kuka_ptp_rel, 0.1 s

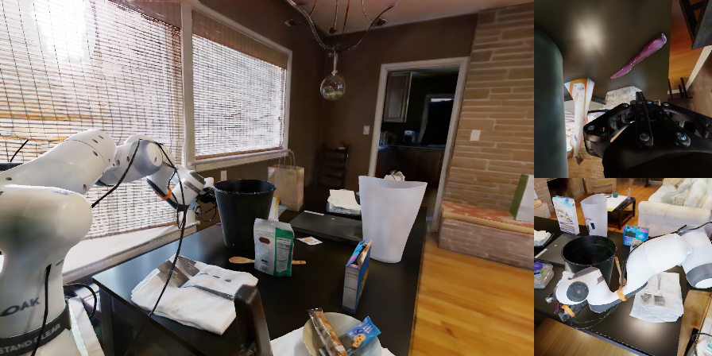R joints 46 68 -20 -58 -43 151 88, 779 455 97, 75 -13 -65, 18 98 0, 0. Camera 6 -610 534, 69 69 -20, 71 -70 3

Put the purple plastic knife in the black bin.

PTP_REL {A1 0.48, A2 1.43, A3 -1.07, A4 0.66, A5 -1.41, A6 1.36, A7 1.56}
GRIP(40.5)
